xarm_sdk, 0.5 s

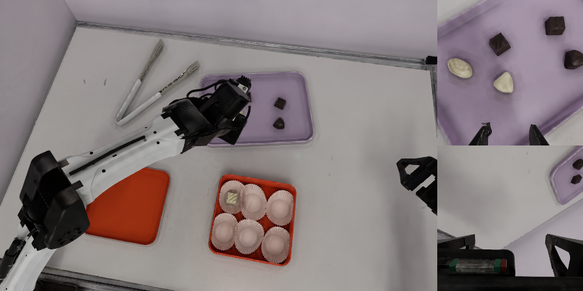R 345 -376 175, 65 13 -75, 33 84 43, 90. L 467 11 76, 52 -23 -83, -40 -92 0, 32. Camera 131 -14 758, 36 7 -93, 15 -99 -1
right.set_servo_cartesian([345.1, -376.0, 175.0, 150.2, 30.3, 142.2])
right.set_gripper_position(850)
left.set_servo_cartesian([466.9, 11.3, 76.3, 179.9, -34.4, -23.4])
left.set_gripper_position(306)

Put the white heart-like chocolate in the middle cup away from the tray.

right.set_servo_cartesian([345.2, -376.0, 175.2, 150.2, 30.3, 142.2])
left.set_servo_cartesian([476.5, 13.2, 69.8, 180.2, -35.3, -23.0])
left.set_gripper_position(302)
